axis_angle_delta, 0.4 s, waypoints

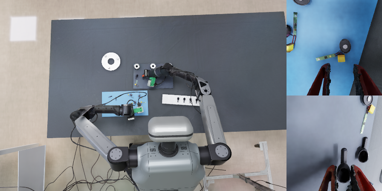R 507 90 32, 1 62 -79, 2 79 62, 13. L 249 194 36, 1 -9 -100, -99 -15 0, 24. Camera 170 116 1482, 13 -1 -99, -4 -100 0

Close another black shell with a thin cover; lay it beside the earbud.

right position: 0.1 0.2 -0.2; rotation: 0.08 0.03 1.00 0.1; gripper: 0.0
left position: -0.4 -0.5 -0.3; rotation: 0.85 0.00 -0.53 1.3; gripper: 2.5
